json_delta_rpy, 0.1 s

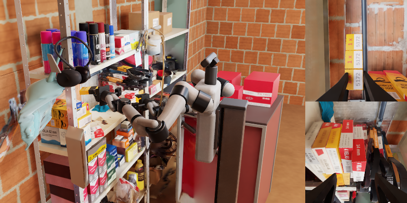R 541 -225 107, 89 -45 -1, 2 0 100, 52. L 621 135 258, 91 -42 -1, -1 0 -100, 19. Base. Camera -293 1606 825, 35 -87 -34, -93 -37 0

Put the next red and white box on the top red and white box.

{"right": {"position": {"x": 1.3, "y": -2.6, "z": 4.2}, "rotation": {"roll": -0.2, "pitch": -0.6, "yaw": -0.4}, "grip": 0.59}, "left": {"grip": 0.09}}
